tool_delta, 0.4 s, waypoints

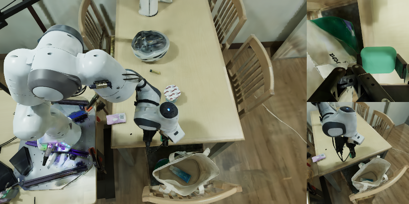R 60 1020 309, 1 100 0, 8 0 100, 53. Camera 1111, 0 89 45, 100 0 0

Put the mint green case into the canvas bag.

R416388504500502497460
